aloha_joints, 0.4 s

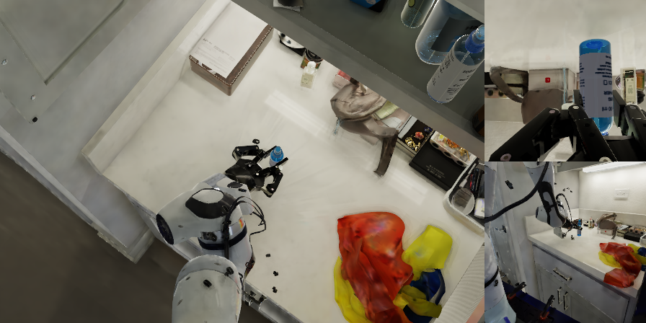R joints -26 16 31 -126 -121 136 136, 682 -44 70, 76 -49 -42, 54 84 0, 31. Camera 225 -103 1539, 27 9 -96, 30 -95 0
[-0.462, 0.279, 0.543, -2.202, -2.104, 2.375, 2.365, 0.36]

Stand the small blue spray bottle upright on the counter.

[-0.450, 0.327, 0.536, -2.188, -2.131, 2.350, 2.387, 0.00]
